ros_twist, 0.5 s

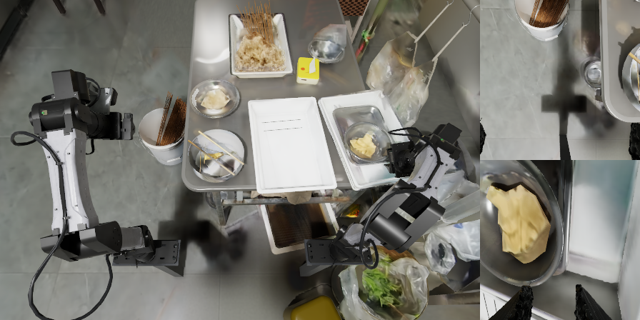R 263 -471 139, 46 7 -89, -88 -13 -46, 30. L 272 348 307, 47 -2 -88, -1 -100 2, 94. Camera -164 10 952, 47 0 -88, 0 -100 0

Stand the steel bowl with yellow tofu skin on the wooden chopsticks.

right_twist: {linear: {x: 0.001, y: -0.003, z: -0.004}, angular: {x: 0.01, y: 0.00, z: -0.02}}
right_gripper: {position: 0.031}
left_twist: {linear: {x: 0.000, y: 0.000, z: 0.000}, angular: {x: 0.00, y: 0.00, z: 0.00}}
left_gripper: {position: 0.094}
